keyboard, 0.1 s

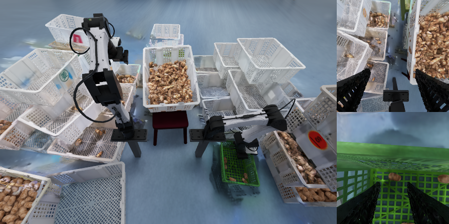R 546 986 386, 41 91 -5, -10 -1 -99, 57. L -270 419 680, 2 88 47, 100 -2 1, 94. Camera 1039, 1 78 62, 100 -1 0

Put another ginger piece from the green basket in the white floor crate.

-
